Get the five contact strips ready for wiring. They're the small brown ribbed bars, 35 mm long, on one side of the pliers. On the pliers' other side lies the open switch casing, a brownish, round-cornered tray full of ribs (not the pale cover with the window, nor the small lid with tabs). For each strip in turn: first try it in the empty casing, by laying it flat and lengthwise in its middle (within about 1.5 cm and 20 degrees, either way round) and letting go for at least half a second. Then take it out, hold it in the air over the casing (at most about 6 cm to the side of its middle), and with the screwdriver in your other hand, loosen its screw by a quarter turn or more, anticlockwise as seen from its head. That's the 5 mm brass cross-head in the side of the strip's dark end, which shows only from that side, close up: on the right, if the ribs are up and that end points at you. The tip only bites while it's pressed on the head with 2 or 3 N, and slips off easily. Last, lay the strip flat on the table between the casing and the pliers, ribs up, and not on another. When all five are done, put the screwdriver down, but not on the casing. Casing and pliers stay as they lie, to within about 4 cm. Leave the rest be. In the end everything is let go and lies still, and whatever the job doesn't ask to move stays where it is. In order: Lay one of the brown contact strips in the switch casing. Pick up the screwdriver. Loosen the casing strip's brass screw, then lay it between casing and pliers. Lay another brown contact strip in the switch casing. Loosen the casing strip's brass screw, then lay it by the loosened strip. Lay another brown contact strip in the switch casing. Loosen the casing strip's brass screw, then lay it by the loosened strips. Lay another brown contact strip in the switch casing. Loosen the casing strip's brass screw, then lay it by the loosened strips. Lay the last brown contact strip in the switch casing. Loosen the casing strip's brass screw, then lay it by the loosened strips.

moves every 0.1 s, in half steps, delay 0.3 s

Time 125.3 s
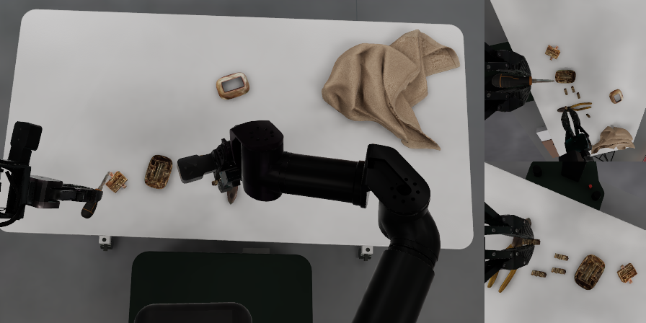C578 R487813302477597490469503595011e568715273 L423777289552585509584451477018e353699221

R463494499497538503490 L498500499502500507490
R462496501497538503490
R462496501496538505490 L500500500501502503490
R463496499494538505490 L497500501503502505490
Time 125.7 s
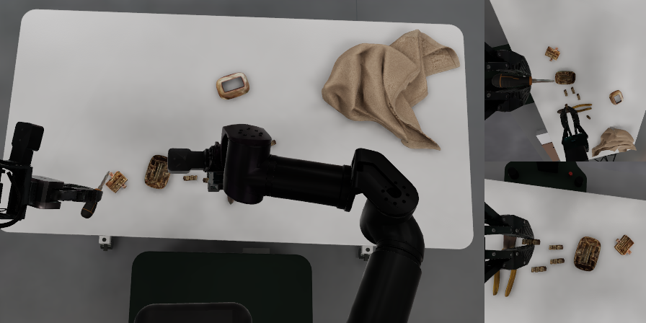C578 R482813303476597497497502600011e563722273 L423777289551586510585453476018e353699221

R462496501494540505490
R459496498496540505490 L503500499501500504490
R465496499496540505490
R468496507497542503490 L503500499503502505490
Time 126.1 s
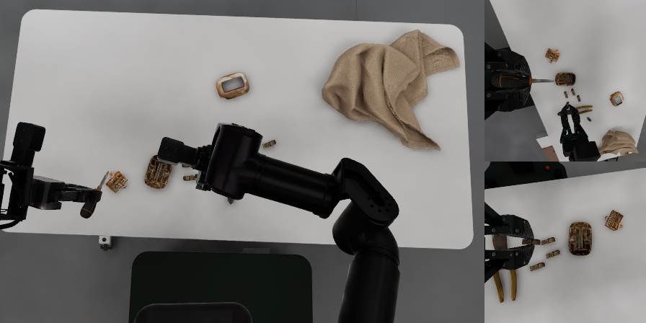C578 R476813304476597505528502596011e554734269 L422777289548587510586455475018e353699221

R467498504496542505490 L500500500503502505490
R466500500494540505490 L500500500503502505490
R467502498494540505490e474524481
R463500497494540506490e491514489 L500500500501500504490
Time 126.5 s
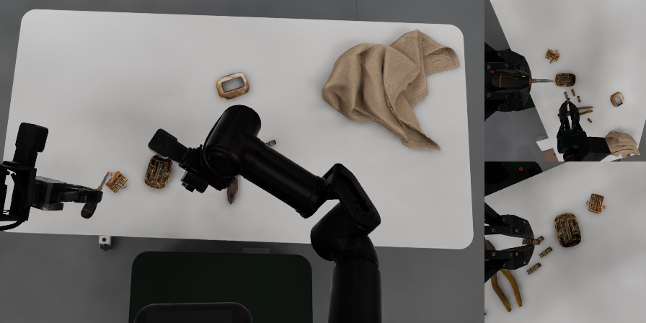C578 R470812306477597512553502585011e545740267 L423777289546588511587457475018e353699221

R476502503497540501490 L499500502503500505490
R475504500497540501490
R468502496497538503490 L500500500503500505490
R469500499496538505490e496508492 L497500501502500507490
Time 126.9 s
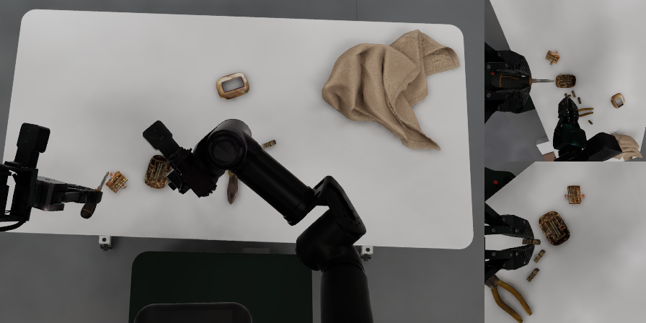C578 R464811307480596517575504566011e540745262 L423777289544589511588460474018e353699222

R466498500498538506490e499502497
R477500507500538500490 L500500500501502504490
R472502502497538501490 L501500498503502505490
R466500500499538504490 L503500499503502505490
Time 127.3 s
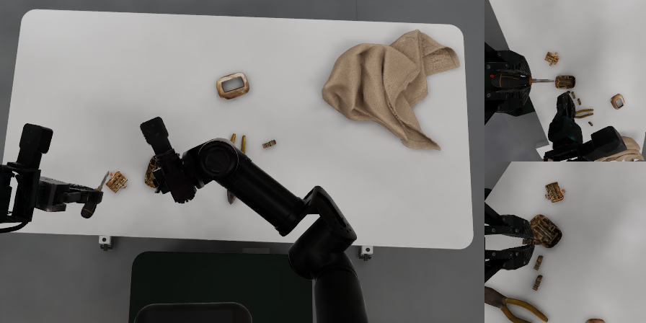C578 R458811307484596522591506541011e536749259 L423777289542590512589462473018e354699222

R468500501499540504490e491490510
R473508500499534502490e497478522 L497500501501500504490
R483514507502526501490
R494522506500516500490
